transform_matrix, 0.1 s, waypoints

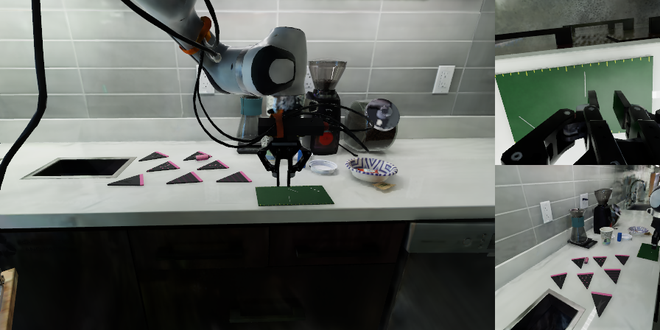R 691 24 56, 1 -3 -100, -77 64 -3, 22. Camera 261 -426 351, 53 76 -38, 82 -58 0
matrix: -0.642 -0.767 0.012 0.691 -0.767 0.641 -0.027 0.024 0.013 -0.027 -1.000 0.056; gripper: 0.022

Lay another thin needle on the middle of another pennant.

matrix: -0.610 -0.793 -0.005 0.702 -0.793 0.610 -0.001 0.019 0.004 0.004 -1.000 0.046
